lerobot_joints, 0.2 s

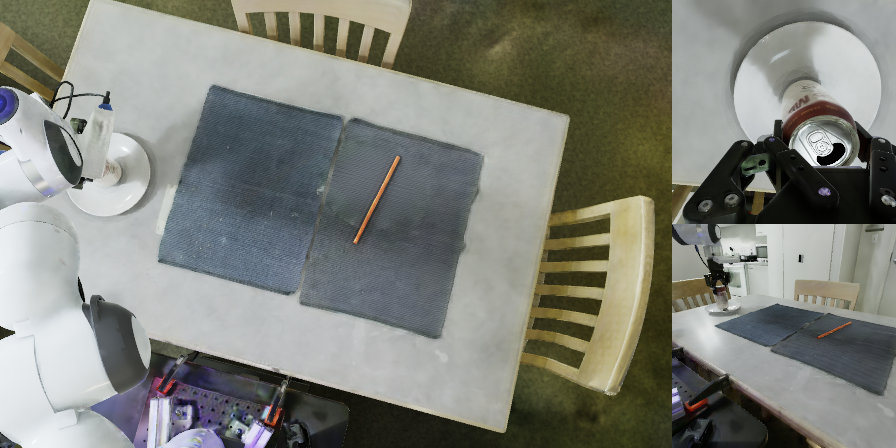R joints 20 38 17 -99 -14 134 -54, 549 384 103, 0 0 -100, -99 -11 0, 65. Camera 391 -190 1253, 14 3 -99, 26 -97 1
{"j1.pos": 19.8, "j2.pos": 38.0, "j3.pos": 17.0, "j4.pos": -98.6, "j5.pos": -13.8, "j6.pos": 134.1, "j7.pos": -54.4, "grip.pos": 73}

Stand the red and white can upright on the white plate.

{"j1.pos": 19.5, "j2.pos": 37.9, "j3.pos": 17.3, "j4.pos": -99.1, "j5.pos": -13.5, "j6.pos": 134.6, "j7.pos": -55.1, "grip.pos": 73}
